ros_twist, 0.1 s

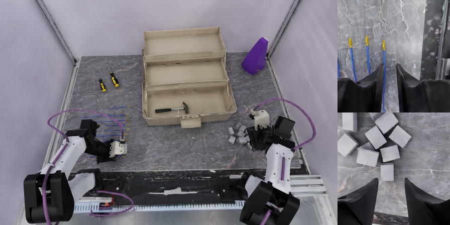R 204 -368 68, 59 9 -80, 30 -95 11, 42. L 130 245 34, 4 -58 -81, -100 -4 -2, 17. Camera -166 -18 943, 50 3 -86, 2 -100 -2

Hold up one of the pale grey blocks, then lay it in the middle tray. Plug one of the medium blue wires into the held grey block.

right_twist: {linear: {x: 0.002, y: 0.007, z: -0.029}, angular: {x: 0.06, y: 0.07, z: 0.02}}
right_gripper: {position: 0.041}
left_twist: {linear: {x: 0.008, y: 0.003, z: 0.001}, angular: {x: 0.00, y: -0.03, z: 0.00}}
left_gripper: {position: 0.016}
